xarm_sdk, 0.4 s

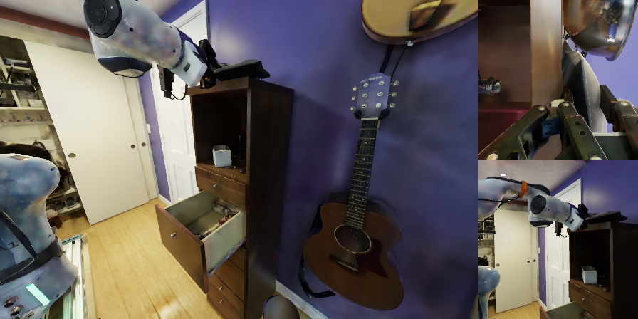R 551 -132 625, 95 32 -4, 4 1 100, 32. Camera 163 -601 489, 69 66 -30, 69 -73 0
arm.set_servo_cartesian([551.0, -131.6, 625.0, 92.3, -0.2, 108.6])
arm.set_gripper_position(308)

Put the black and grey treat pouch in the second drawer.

arm.set_servo_cartesian([518.6, -153.4, 639.8, 92.2, 7.1, 108.0])
arm.set_gripper_position(0)
